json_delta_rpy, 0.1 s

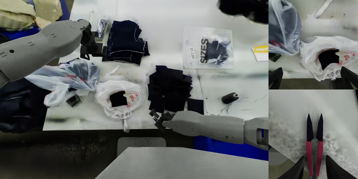R 263 -112 14, 1 0 -100, 73 -69 0, 32. L 595 283 313, 1 -1 -100, -1 -100 1, 90. Base. Head 0 69. Camera 159 62 955, 36 1 -93, 0 -100 -1

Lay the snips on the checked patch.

{"right": {"grip": 0.28}, "left": {"grip": 0.99}}
